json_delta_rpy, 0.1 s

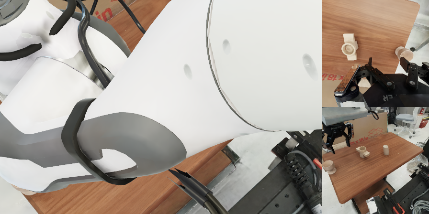R 591 230 106, 2 3 -100, -26 97 3, 74. Camera 267 278 826, 31 -26 -91, -64 -77 0

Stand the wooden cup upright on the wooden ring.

{"arm": {"position": {"x": -0.6, "y": 8.4, "z": -0.8}}}
